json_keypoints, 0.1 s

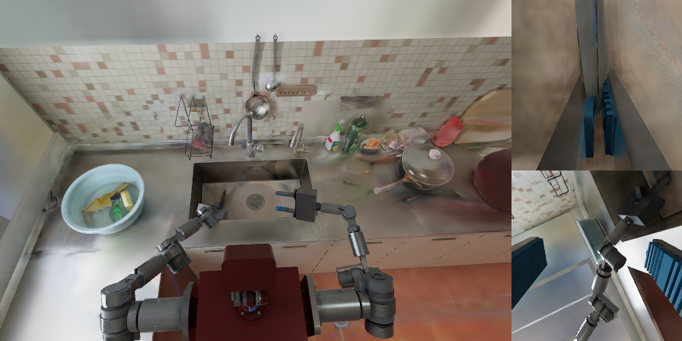R 457 -143 345, 31 93 -21, -44 -5 -89, 74. L 570 164 25, 41 -14 -90, -36 -93 -2, 5. Camera -97 -2 1413, 56 -3 -83, -5 -100 1
{"right": {"points": [419.8, -254.3, 370.6, 478.2, -140.7, 387.4, 436.5, -145.7, 303.3]}, "left": {"points": [520.5, 180.9, 133.2, 565.2, 152.3, 24.8, 574.1, 175.6, 25.2]}}

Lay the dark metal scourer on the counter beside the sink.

{"right": {"points": [419.8, -254.3, 370.5, 478.3, -140.7, 387.1, 436.6, -145.7, 303.3]}, "left": {"points": [519.4, 183.4, 132.2, 563.7, 158.6, 23.0, 570.8, 177.3, 23.4]}}
